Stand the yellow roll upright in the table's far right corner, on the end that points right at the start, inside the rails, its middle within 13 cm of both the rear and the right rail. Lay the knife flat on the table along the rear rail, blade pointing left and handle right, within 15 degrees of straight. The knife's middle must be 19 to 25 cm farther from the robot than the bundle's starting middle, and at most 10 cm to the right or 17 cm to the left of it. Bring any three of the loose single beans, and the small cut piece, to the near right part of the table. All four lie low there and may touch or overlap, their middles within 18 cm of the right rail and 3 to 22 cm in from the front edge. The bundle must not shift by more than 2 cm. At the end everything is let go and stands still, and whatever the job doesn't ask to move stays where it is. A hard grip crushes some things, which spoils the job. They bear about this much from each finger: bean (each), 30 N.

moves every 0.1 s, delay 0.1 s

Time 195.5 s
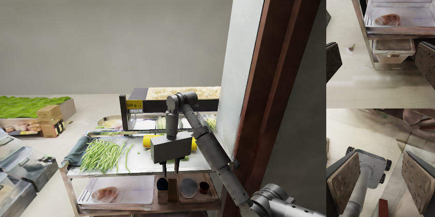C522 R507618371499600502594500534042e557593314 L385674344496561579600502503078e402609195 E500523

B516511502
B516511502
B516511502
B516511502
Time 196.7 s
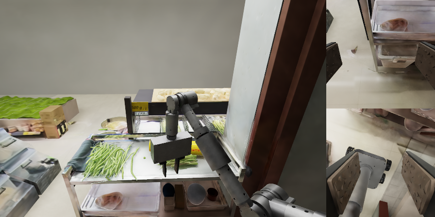C523 R507622372499600502594500535042e557597315 L386678345496561579600502503078e402614196 E500523

B516510502
B516510502
B516510502
B516510503
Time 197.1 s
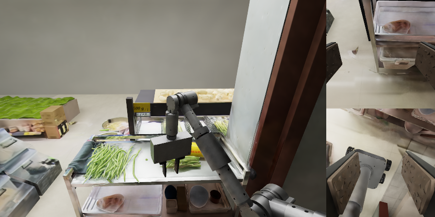C523 R505621372499600502594500534042e555596315 L383676346496561579600502503078e400612196 E500523

B516511503
B516511502
B516511502
B516511502
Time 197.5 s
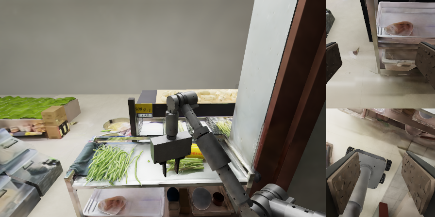C523 R503622367499600502594500534042e553596309 L382677341497561579600502502078e397613192 E500523

B516510502
B516510503
B516510503
B516510502
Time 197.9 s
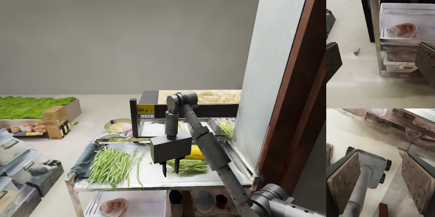C522 R507620371499600502594500534042e557594314 L386675344496561579600502503078e402611195 E500523

B516511502
B516511502
B516511502
B516511503
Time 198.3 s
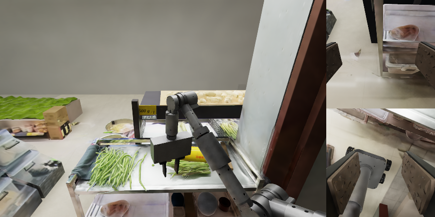C523 R504622371499600502594500535042e555596314 L383677344496561579600502503078e400613195 E500523

B516510503
B516510502
B516510502
B516510502
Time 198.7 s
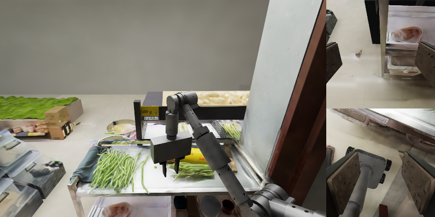C522 R504618372499600502594500535042e554593315 L382673345496561579600502503078e400609196 E500523

B516511502
B516511502
B516511503
B516510503
